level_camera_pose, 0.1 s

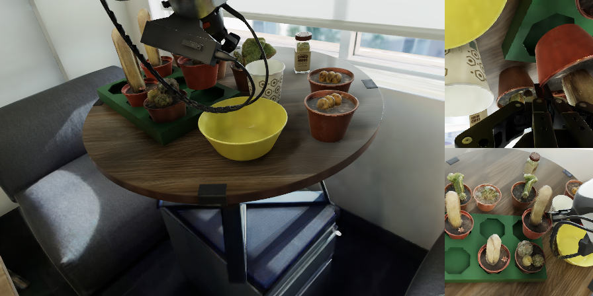R -39 233 655, 10 81 58, -87 -22 45, 4. Camera 379, -7 59 80, 99 11 0
R490558414510581558413478545004

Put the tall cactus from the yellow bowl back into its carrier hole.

R492561417512580559415478548000
